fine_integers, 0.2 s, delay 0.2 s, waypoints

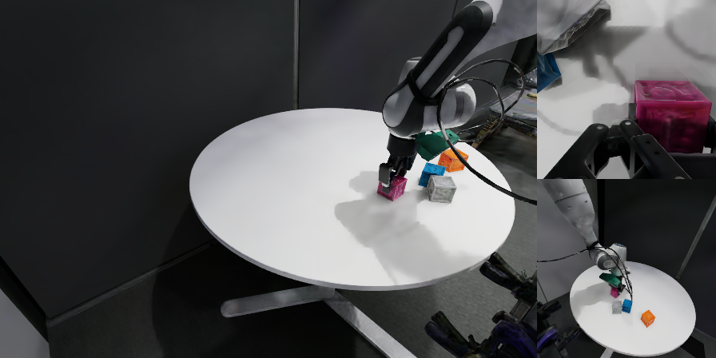R 573 -130 29, 0 1 -100, -5 100 1, 54. Camera 203 537 533, 69 -46 -56, -58 -82 -4
57332,-13006,2871,-765,31375,90,5433

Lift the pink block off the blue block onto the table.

57288,-12991,2854,-886,31397,38,2146
